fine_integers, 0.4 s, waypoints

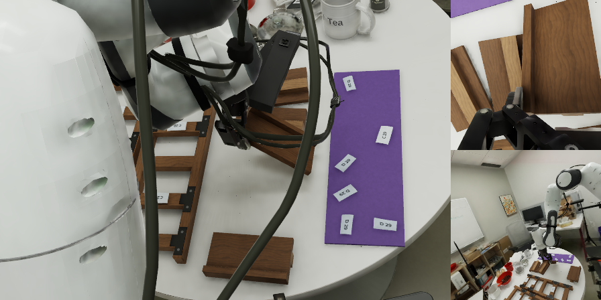R 530 -140 104, 3 -10 -99, -84 53 -8, 81. Camera -84 -175 853, 61 10 -79, -15 -96 -23
53012,-14010,10366,15040,-27259,1656,8111

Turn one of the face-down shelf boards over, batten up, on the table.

51427,-14411,14504,15671,-30742,-1328,6076
